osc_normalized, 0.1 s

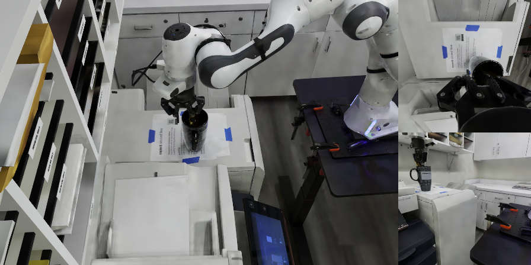R 704 80 133, -2 0 -100, -100 9 2, 36. Camera 746 868 1055, -7 -62 -78, -99 11 0

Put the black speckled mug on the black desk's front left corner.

[0.000, 0.000, 0.000, 0.000, 0.000, 0.000, 0.18]
